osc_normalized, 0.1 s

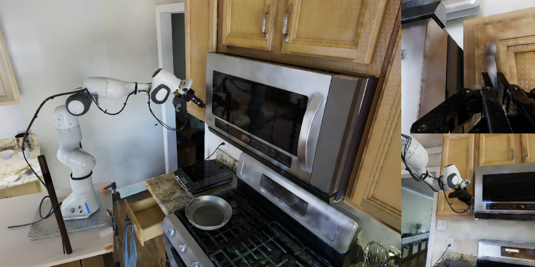R 732 -57 614, 79 -7 -61, 9 100 1, 13. Camera 237 -1375 1078, 30 86 -41, 94 -33 0

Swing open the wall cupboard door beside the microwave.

[-0.092, 0.001, -0.001, -0.002, 0.008, -0.038, 1.00]
